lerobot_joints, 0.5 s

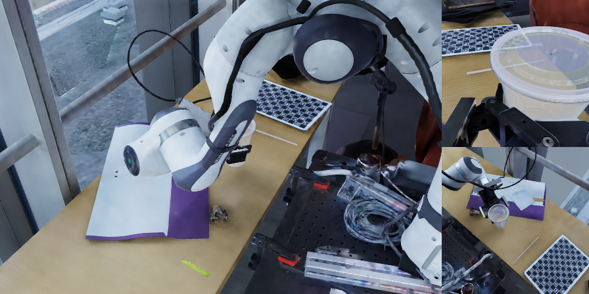R joints 21 49 -8 -99 -48 94 -29, 519 -89 99, -31 -89 -34, -94 33 0, 81. Camera 118 752 826, 37 -69 -63, -88 -48 0
{"j1.pos": 20.9, "j2.pos": 49.2, "j3.pos": -8.2, "j4.pos": -98.7, "j5.pos": -47.8, "j6.pos": 93.8, "j7.pos": -29.2, "grip.pos": 93}

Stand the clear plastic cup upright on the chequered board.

{"j1.pos": 15.2, "j2.pos": 49.3, "j3.pos": -13.7, "j4.pos": -100.0, "j5.pos": -51.1, "j6.pos": 100.4, "j7.pos": -32.4, "grip.pos": 93}
